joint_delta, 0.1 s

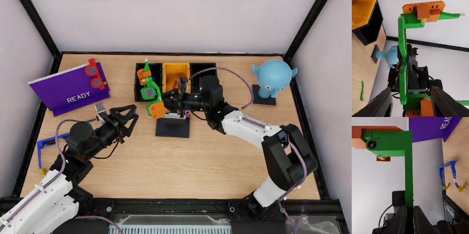R joints 33 94 55 28 -46 90, 314 44 253, 18 97 -13, -15 -10 -98, 7. L joints -28 41 23 14 13 -97, 250 119 271, 74 -67 -7, 13 5 99, 39. Camera -164 -6 964, 50 -1 -87, 0 -100 1

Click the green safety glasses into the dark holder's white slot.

R500505497554511532493 L501501500494502498501
